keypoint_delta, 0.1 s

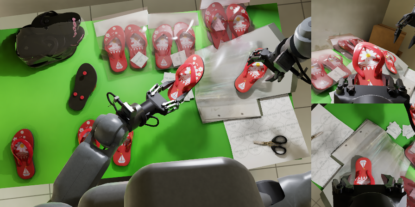R 326 1185 300, -19 98 -4, -77 -12 63, 76. L 79 1214 255, 73 39 56, 67 -27 -69, 59. Camera 1339, 0 99 16, 100 0 0

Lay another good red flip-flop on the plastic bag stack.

R500500500503500498496499503 L535503513485526503509503487
